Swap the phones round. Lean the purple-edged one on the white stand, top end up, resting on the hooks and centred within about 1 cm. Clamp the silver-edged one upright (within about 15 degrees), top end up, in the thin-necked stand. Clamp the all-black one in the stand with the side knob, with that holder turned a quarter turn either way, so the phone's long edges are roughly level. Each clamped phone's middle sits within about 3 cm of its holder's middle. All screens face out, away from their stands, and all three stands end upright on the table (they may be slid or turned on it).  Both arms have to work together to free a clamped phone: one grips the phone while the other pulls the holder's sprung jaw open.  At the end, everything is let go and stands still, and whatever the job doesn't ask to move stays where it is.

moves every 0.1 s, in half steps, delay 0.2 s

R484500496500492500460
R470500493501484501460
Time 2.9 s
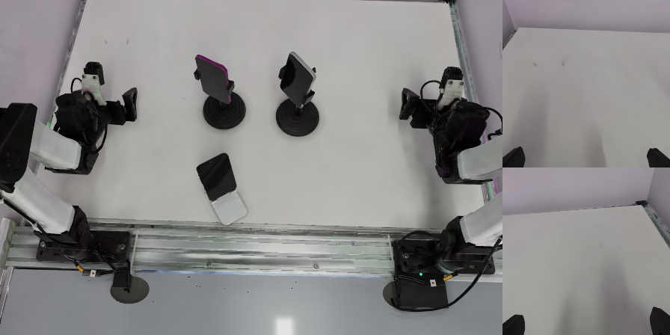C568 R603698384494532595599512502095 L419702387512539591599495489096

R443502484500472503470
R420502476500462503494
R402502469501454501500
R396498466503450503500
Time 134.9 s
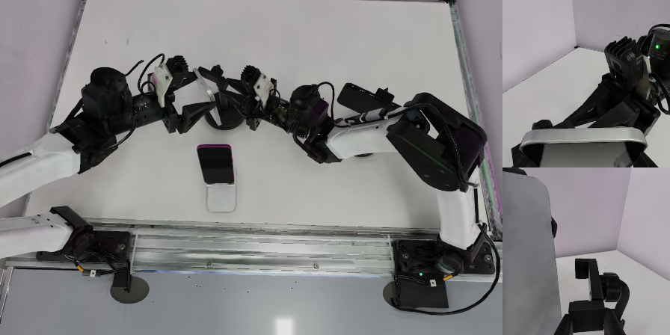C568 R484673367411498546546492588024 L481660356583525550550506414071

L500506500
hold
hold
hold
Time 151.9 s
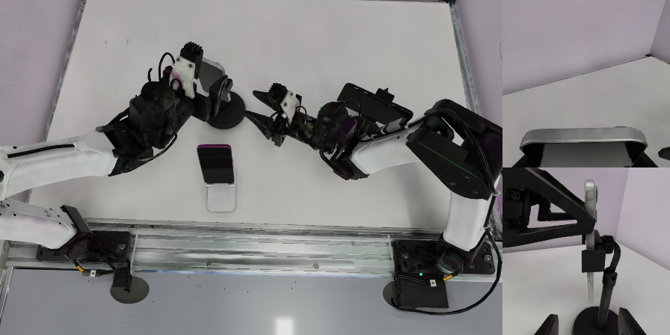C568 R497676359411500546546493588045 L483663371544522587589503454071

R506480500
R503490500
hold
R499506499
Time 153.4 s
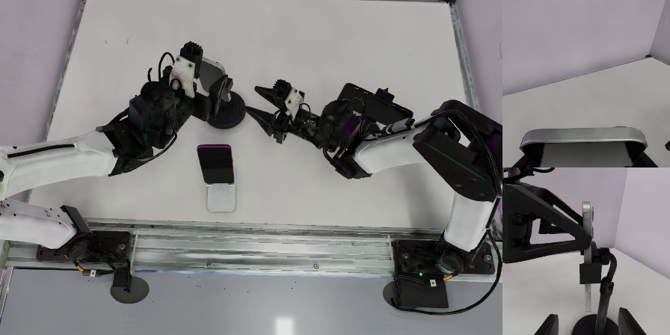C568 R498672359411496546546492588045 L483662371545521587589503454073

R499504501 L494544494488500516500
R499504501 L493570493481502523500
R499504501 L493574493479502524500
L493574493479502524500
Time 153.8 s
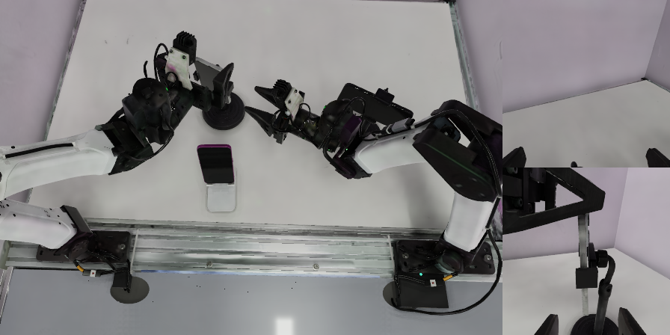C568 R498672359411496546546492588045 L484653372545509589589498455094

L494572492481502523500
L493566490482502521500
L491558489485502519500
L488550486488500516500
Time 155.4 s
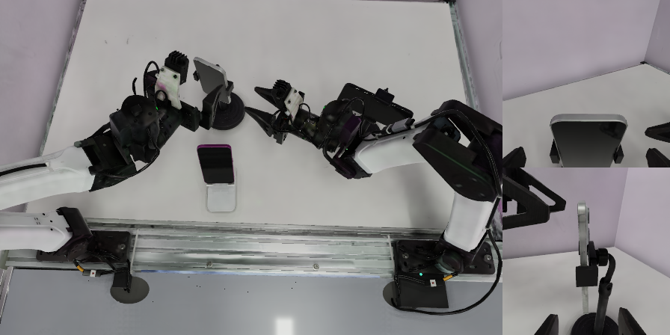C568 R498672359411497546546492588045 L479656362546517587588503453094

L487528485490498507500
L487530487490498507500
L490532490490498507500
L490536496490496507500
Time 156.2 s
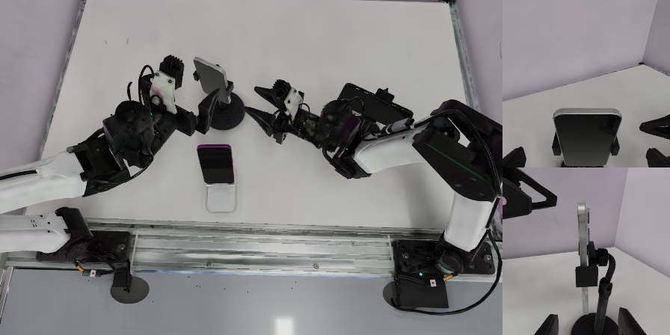C568 R498672359411497546546492588045 L477655359546517587588503453094

L496522499494498506500
L499516499
L500506500
hold
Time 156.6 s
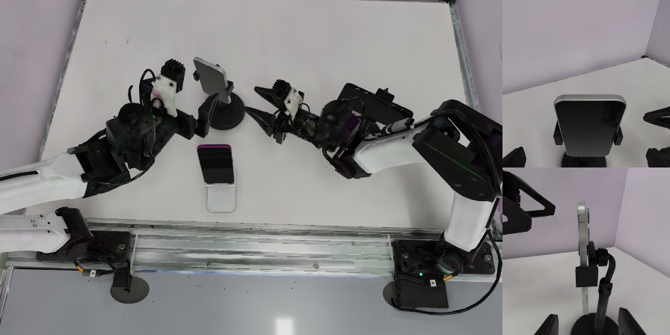C568 R498672359411497546546492588045 L477659359545521587589504454094

hold
hold
hold
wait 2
L501496501
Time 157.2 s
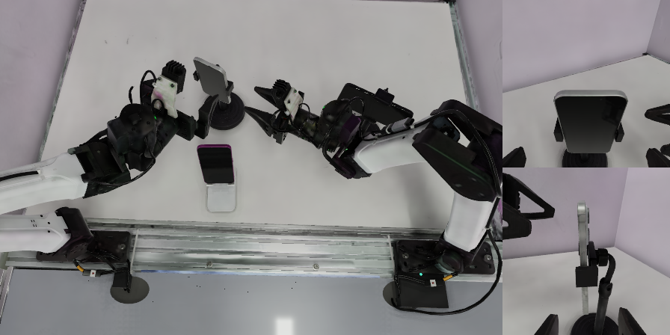C568 R498672359411497546546492588045 L476659359544522587589504454094

L501496501
L501496501
L501496501
L500494500
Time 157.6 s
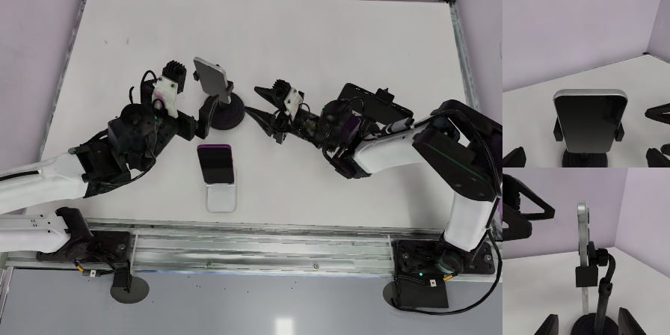C568 R498672359411497546546492588045 L477660359544522587589504454094

L500494500
L500494500
L500494500
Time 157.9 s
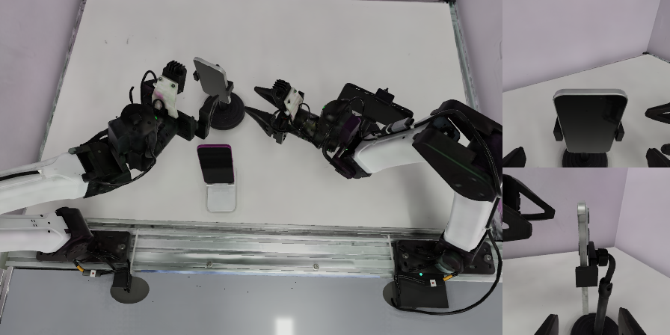C568 R498672359411497546546492588045 L477660359544522587589504454094

done
